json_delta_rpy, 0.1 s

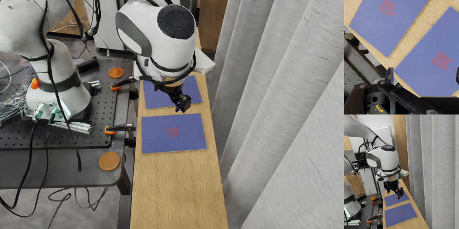R 342 -99 163, -6 30 -95, 67 -70 -26, 88. Camera 340 -615 748, 2 62 -79, 100 -3 0

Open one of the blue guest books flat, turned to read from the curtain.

{"arm": {"position": {"x": 0.8, "y": -8.2, "z": -5.4}, "rotation": {"roll": -0.2, "pitch": 1.1, "yaw": -4.0}}}
